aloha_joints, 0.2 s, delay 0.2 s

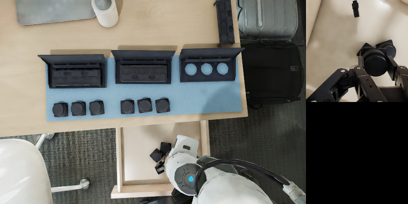R joints 22 56 -11 -133 -44 193 47, 373 129 -124, 0 1 -100, -24 97 1, 41. Camera 525 199 793, 6 -6 -100, -24 -97 4
[0.386, 0.969, -0.191, -2.325, -0.769, 3.366, 0.817, 0.46]

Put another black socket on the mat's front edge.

[-0.231, 0.518, 0.289, -2.457, -0.664, 2.903, 0.641, 0.01]
